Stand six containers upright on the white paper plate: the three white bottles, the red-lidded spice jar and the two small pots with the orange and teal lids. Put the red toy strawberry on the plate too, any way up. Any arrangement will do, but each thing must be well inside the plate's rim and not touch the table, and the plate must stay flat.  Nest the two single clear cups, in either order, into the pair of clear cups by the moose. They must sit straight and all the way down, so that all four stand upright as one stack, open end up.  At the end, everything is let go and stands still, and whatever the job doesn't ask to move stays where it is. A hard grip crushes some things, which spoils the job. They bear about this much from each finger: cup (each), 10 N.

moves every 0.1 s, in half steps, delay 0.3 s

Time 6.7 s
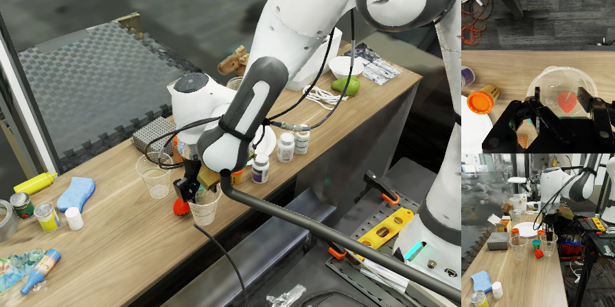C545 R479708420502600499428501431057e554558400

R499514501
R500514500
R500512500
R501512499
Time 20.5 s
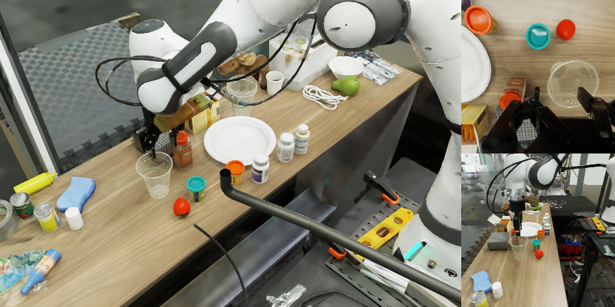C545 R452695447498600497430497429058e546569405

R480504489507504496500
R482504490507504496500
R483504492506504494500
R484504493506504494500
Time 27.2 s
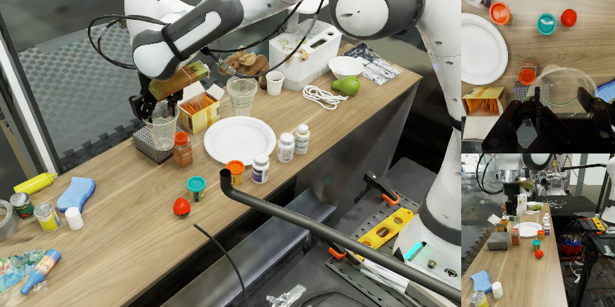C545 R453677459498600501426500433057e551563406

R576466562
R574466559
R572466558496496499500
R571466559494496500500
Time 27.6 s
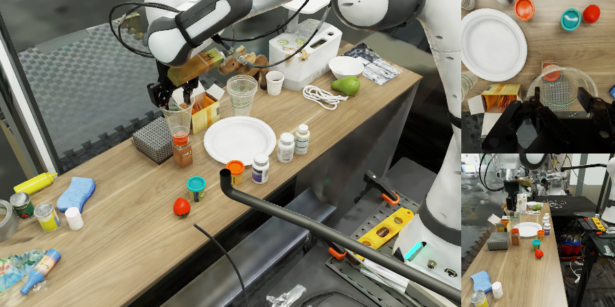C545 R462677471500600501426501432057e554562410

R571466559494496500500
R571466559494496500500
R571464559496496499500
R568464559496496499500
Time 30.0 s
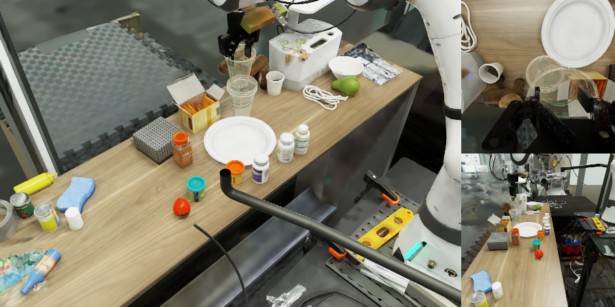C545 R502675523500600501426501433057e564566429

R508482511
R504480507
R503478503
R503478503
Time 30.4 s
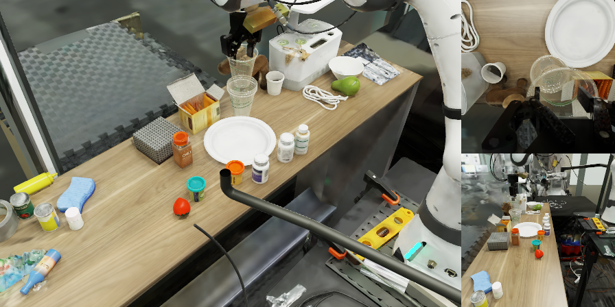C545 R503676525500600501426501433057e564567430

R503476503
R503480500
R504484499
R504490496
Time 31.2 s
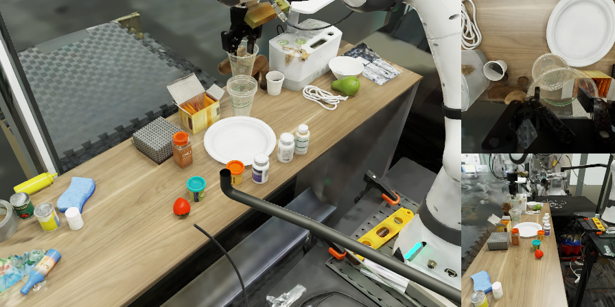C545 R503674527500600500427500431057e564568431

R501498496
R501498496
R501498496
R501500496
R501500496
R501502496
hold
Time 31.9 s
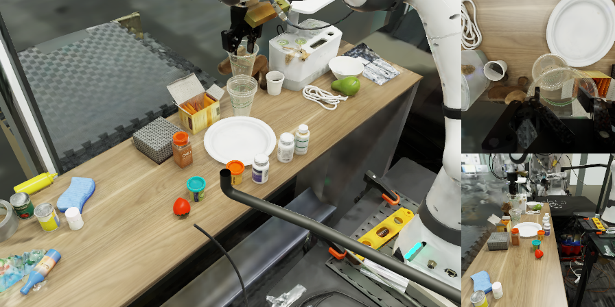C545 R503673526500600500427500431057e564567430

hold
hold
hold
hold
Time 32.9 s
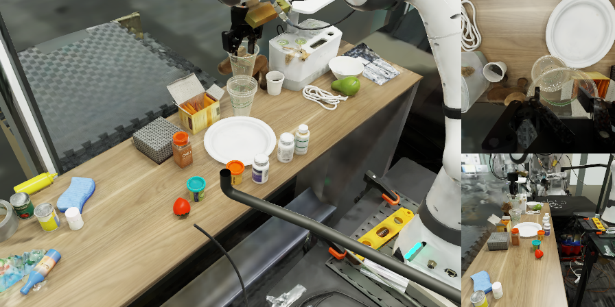C545 R504674525500600499427500431057e564567430

R489608525
R489584525
R489570525
R486556525
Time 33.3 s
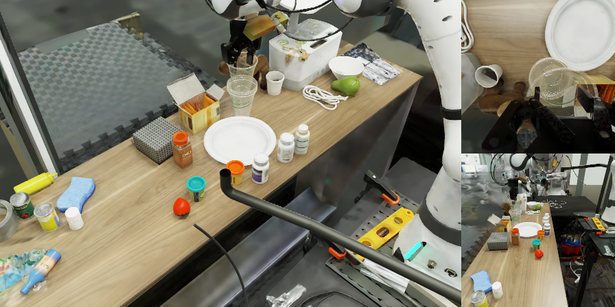C545 R503685525501600499427499432057e562571432

R486550525
R487542524
R489540525
R490536524
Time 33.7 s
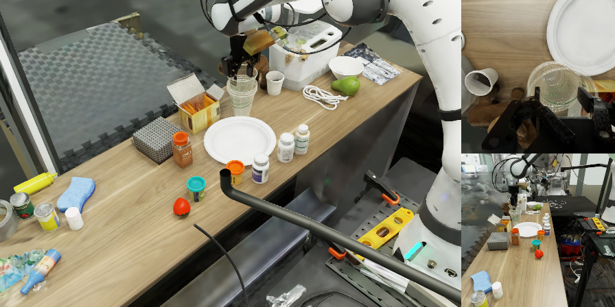C545 R503694525501600499427500432057e560576435

R489534523
R489530523
R492530520
R493528518
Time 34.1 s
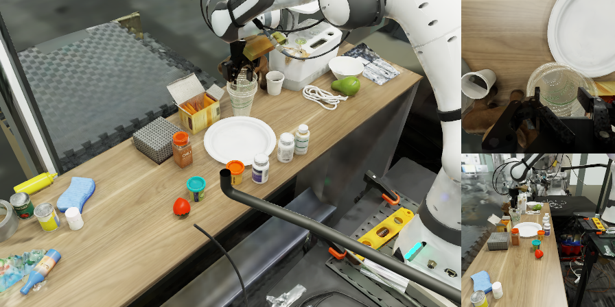C545 R504698525501600499427500432057e559578436

R494524517
R494520514
R496518513
R496516513
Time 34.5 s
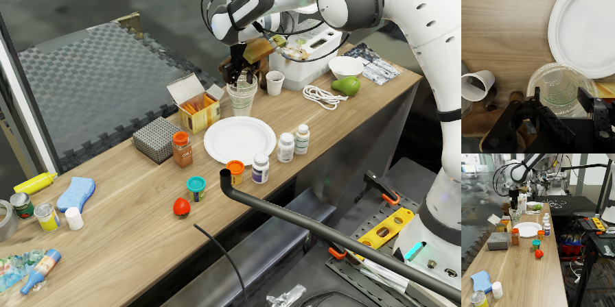C545 R504700525501600499427500432057e559579436

R496516513501498501491
R496516513501498501491
R496516513501498501493
R496514513
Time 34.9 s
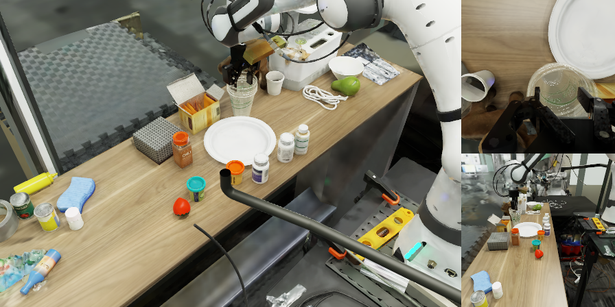C545 R504701525501600499427500432057e559579436

R496510513
R500500500
R500500500
hold
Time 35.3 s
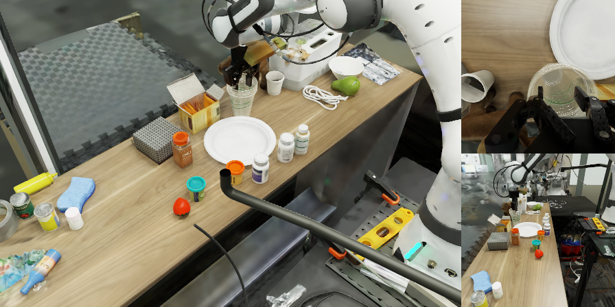C545 R504703526500600499427500431048e559580437

R501498496
R501498496
R501476496
R503454497
R500414492
R501380482499504499500
R497380455497508497500
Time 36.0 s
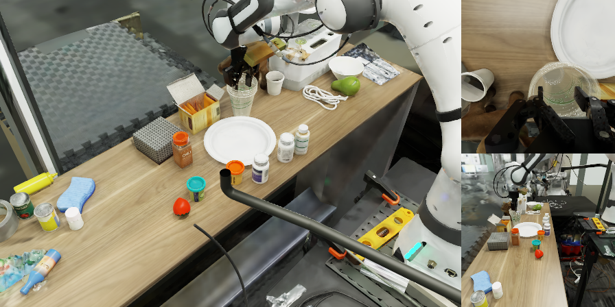C545 R503703527500600500427500431048e559580437

R494392429496514496500
R492432404496518493520
R492466387497522492520
R494494384497524492517
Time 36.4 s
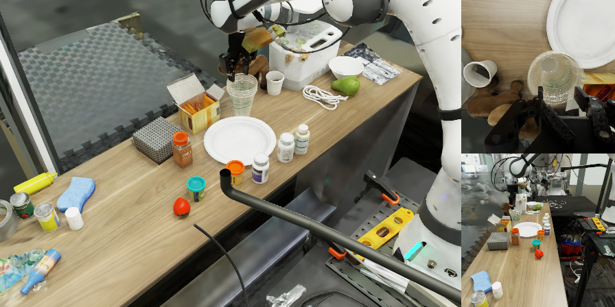C545 R500690527497600501427498432048e560575434

R497508387499526493509
R499512394500526494500
R500512398500526494500
R499510400501526496500
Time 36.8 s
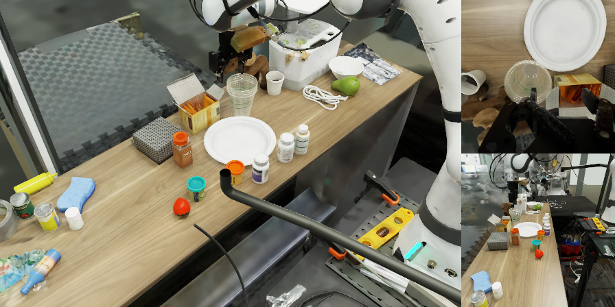C545 R494686514498600499422498437068e560569428

R496508400501526496500
R493508400501526496500
R493508400501526496500
R493508400503526497500
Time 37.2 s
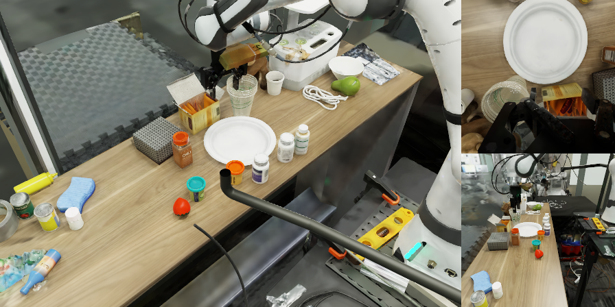C545 R490690501499600498417498445069e558566422

R494508401501526499500
R494508401501526499500
R496508402500526497500
R494508404500528497500
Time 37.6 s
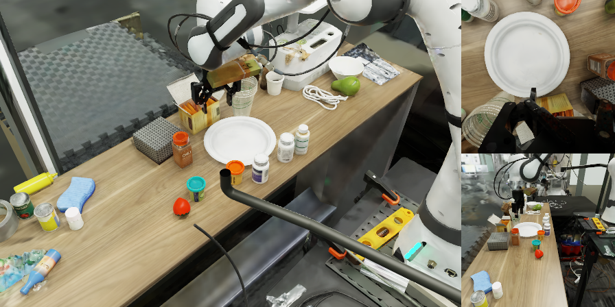C545 R484695486499600499411499454069e555565416

R493508405501528499500
R493508405501526499500
R493508405501526499500
R493508405500526497500
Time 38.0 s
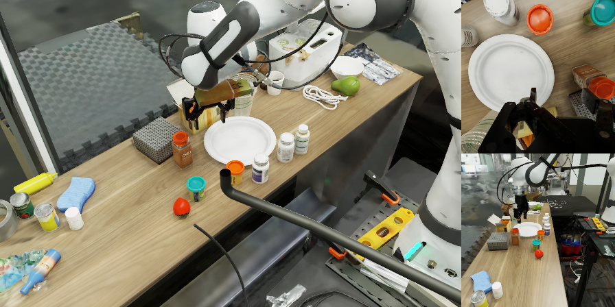C545 R480698475499600499408499462069e553564411

R492510407500526497500
R493510408501526499500
R492514409503526497500
R492516412503526497500
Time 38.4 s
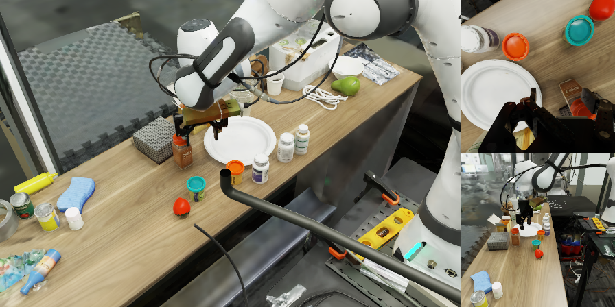C545 R476701462499600499404499471069e551564406

R490518414503526497500
R489522415503526497500
R487524417503526497500
R497518443503522497500
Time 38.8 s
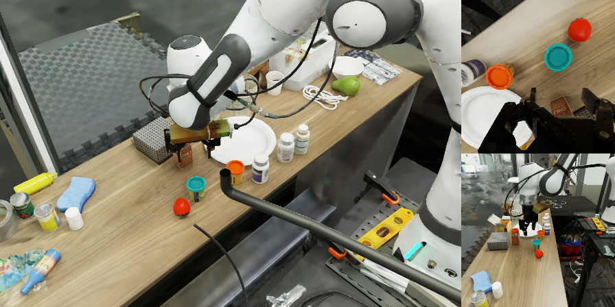C545 R471704448499600498402499480069e548564400

R497516449503520497500
R499512456503520497500
R499512456503518497500
R501508467503514497500
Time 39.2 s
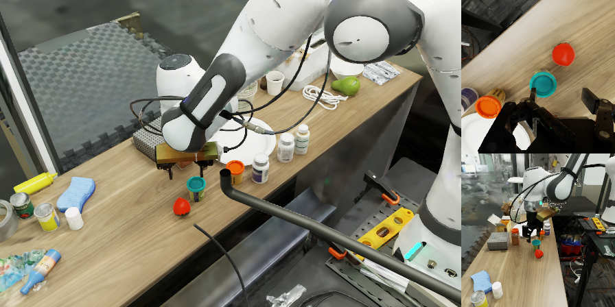C545 R467708436499600498401499489069e546566395

R501506470503514497500
R501506476503514497500
R501504479503514497500
R500504480503512497500
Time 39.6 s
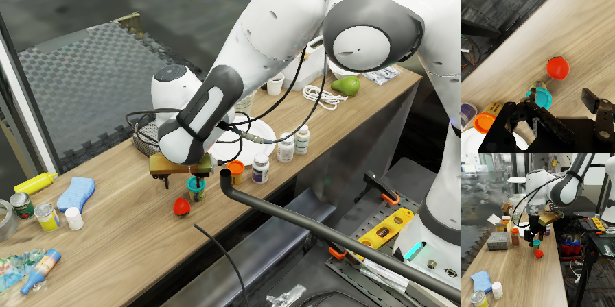C545 R466710430499600498400499494069e544567392

R499504482503512497500
R500504483503510497500
R500504483503510497500
R501504484503510497500
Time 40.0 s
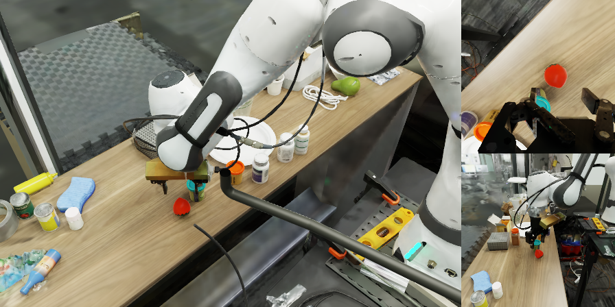C545 R465711426499600498400499498069e544567391

R501502490501510499500
R503500494503508500500
R504500499504508499500
R507498499503508497500
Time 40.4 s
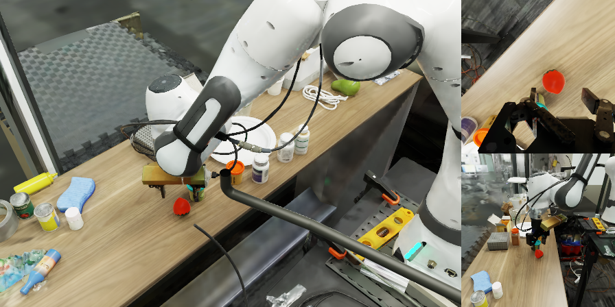C545 R464711424500600498400500499069e543568389

R507498499503506497500
R507498499503506497500
R507498499
R507498499
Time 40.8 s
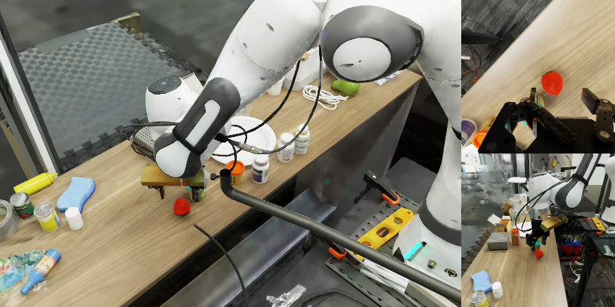C545 R463712423499600499400499500069e543568389

R508500497
R508500500
R508500500
R508498500
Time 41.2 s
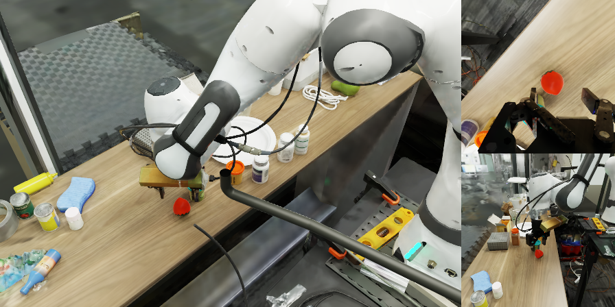C545 R463711423499600500400499503069e543568388

R506498500
R504498499
R501496499
R501496499
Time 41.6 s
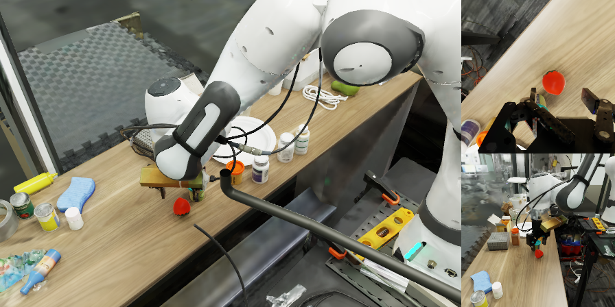C545 R464712424500600500400500503069e543568388

R501496499
R501496499
R500496500
R500496500
R500496500
R501496499
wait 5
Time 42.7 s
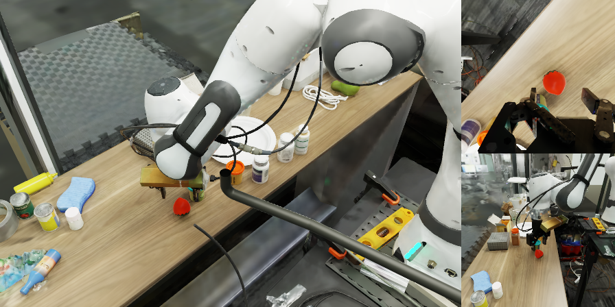C545 R464711423500600500400500503069e543568388

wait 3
R493518501
R486536503
R486558503
R486578506
R487582507
R490580507
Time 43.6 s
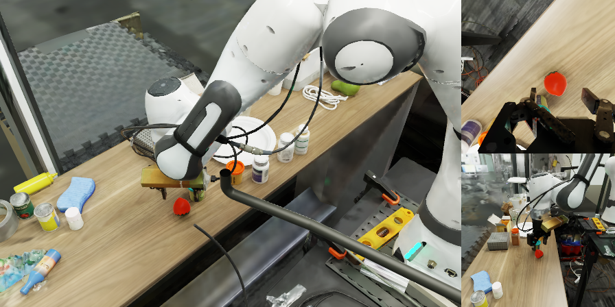C545 R465712423501600499400501503069e543568388

R486560508
R482540507
R476524507500502506500
R475516506499502507500
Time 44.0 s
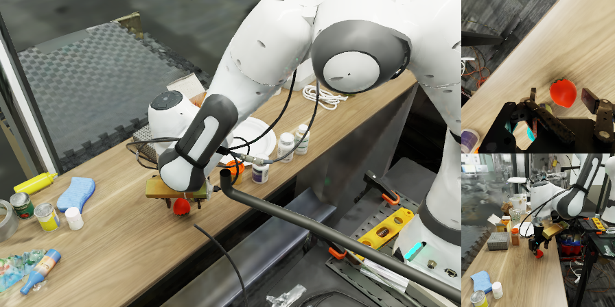C545 R467721422503600500400503502069e540572389

R476516507499502507500
R479518507500502506500
R482518507499500504460
R487516504500498503460
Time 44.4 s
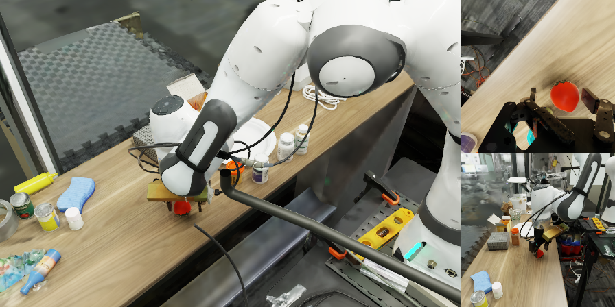C545 R467722422502600500400502503069e539574389

R492510503501498501460
R496504501500500500460
R499498499500500500460
R501496499500500500461
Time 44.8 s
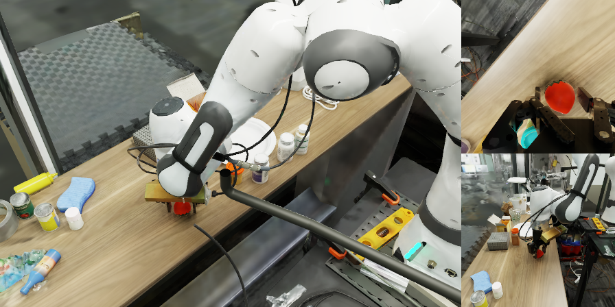C545 R465724423500600499400500503052e538576389

R504496499500500500461
R504496499500500500461
R504496499
R504496499
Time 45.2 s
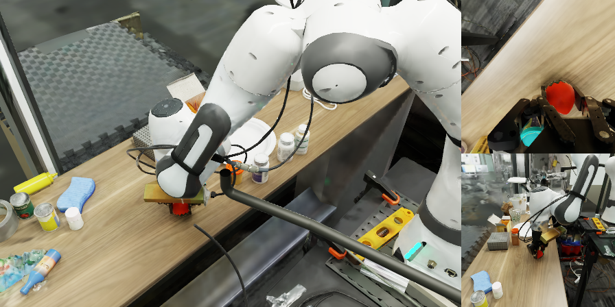C545 R464725423500600500400500503039e537577389

R504496499
R504496499
R504474499
R504450499
R506406503500496500490
R511370506500494497490
R524348516499484496490
R533340524500478494490
R545364540500466494490
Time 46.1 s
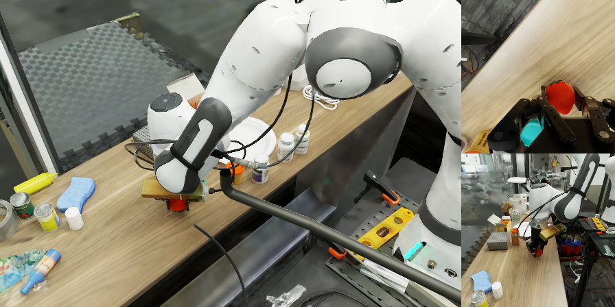C545 R462718424498600500400498502040e540572389

R552394552501458493490
R555438561501450493490
R555472569503448494490
R552500572503446494490
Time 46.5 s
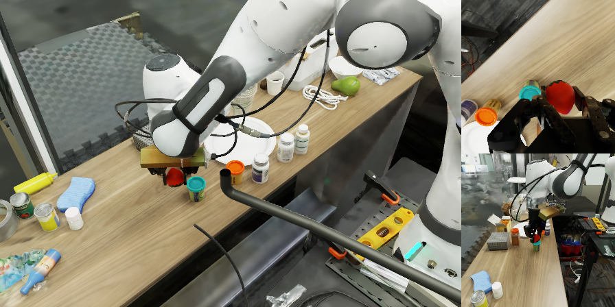C545 R462699428497600499400497491040e548562390

R548516571501444496490
R541524569501442496490
R535526572503442497490
R531530574503442497490
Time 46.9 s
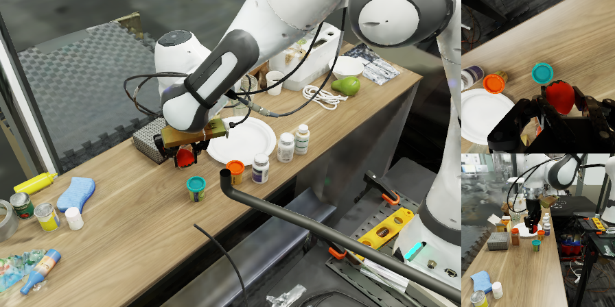C545 R469694439499600499406498466040e553558394

R527534575504442499490
R525536576504444499490
R523536579504444499490
R520536579504442499490
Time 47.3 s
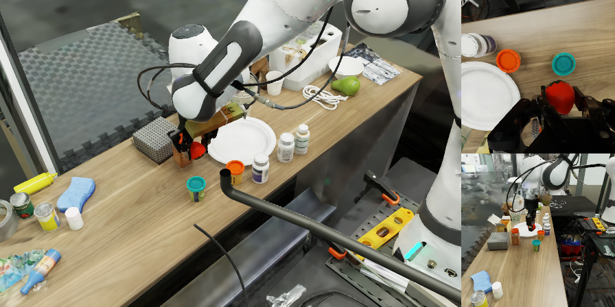C545 R475697448500600498420498441040e554559401

R517536582504442499490
R517536582504442499490
R516538583504444499490
R516538583503444500490
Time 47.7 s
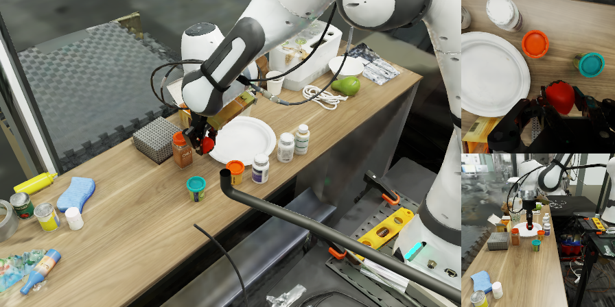C545 R480702460500600498442498418040e554562408

R516538583503442500490
R507530564503458500490
R506528559504462499490
R503526554504464499490
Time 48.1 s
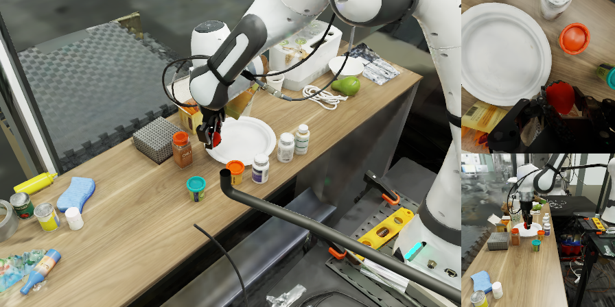C545 R484706469500600498464498407040e554564414

R501524549504464499490
R500520540504474499490
R500520540504478499490
R500518537504480499490
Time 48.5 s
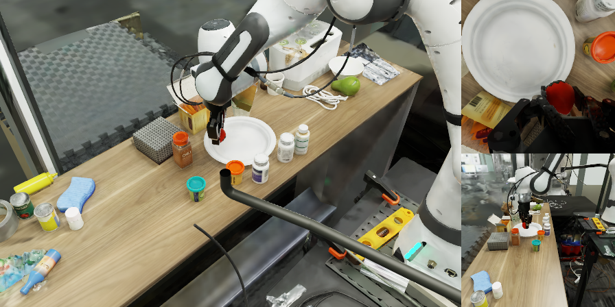C545 R487709477500600498483498402039e555567420

R499516535503480500490
R500516534503482500490
R500516534503484500490
R501516533504484499490
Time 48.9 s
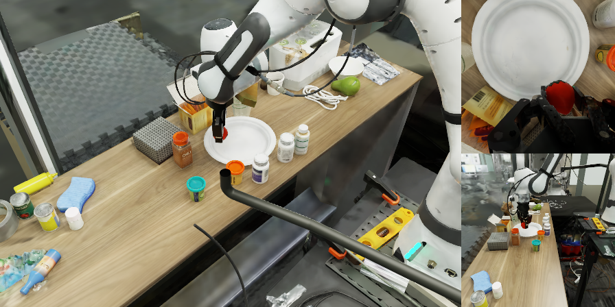C545 R488711481500600498495498400039e556569423

R500516531504484499490
R499514527503486497490
R496512521503490497490
R494510517503494497490
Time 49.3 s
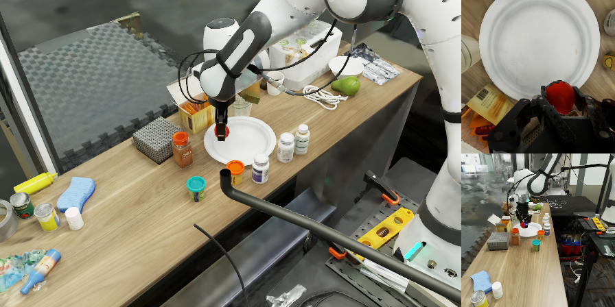C545 R489712484500600498502498400039e556570425

R494508514
R496506513
R497506514
R497506511
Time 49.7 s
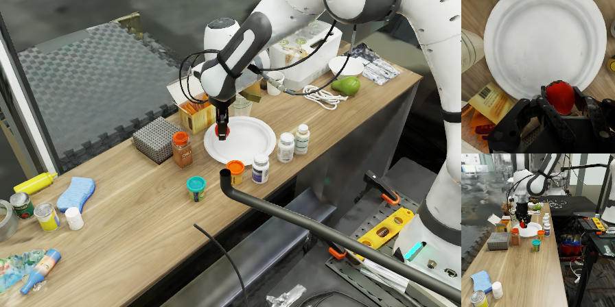C545 R489712485500600499505499400039e556571426

R499506507
R500504503
hold
hold
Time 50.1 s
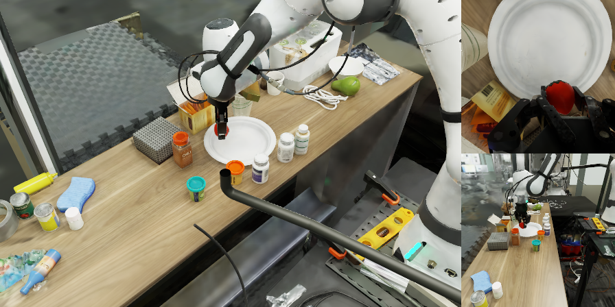C545 R488713487500600500507500400039e556572427

R500496497
R500496497
hold
hold
